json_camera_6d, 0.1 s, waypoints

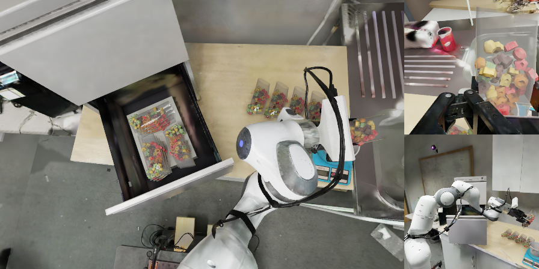R 405 -7 595, 93 -7 37, 10 99 -6, 60. Camera 952, -11 -24 -96
{"arm": {"position": [0.405, -0.007, 0.595], "rotation": [0.364, -0.089, -0.927, 0.101, 0.993, -0.055], "gripper": 0.060}}

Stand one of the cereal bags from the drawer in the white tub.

{"arm": {"position": [0.439, -0.018, 0.614], "rotation": [0.346, -0.165, -0.924, 0.158, 0.981, -0.116], "gripper": 0.060}}
